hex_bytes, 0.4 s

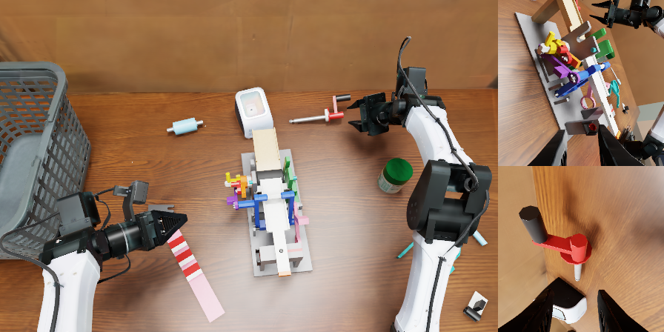R 277 772 581, -48 72 50, 15 63 -76, 35. L -152 670 242, 79 40 46, 55 -80 -24, 24. Camera 866, -1 88 48, 100 1 0

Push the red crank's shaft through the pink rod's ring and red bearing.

8207EA8137FD8157F5A0E800800800800800800C10
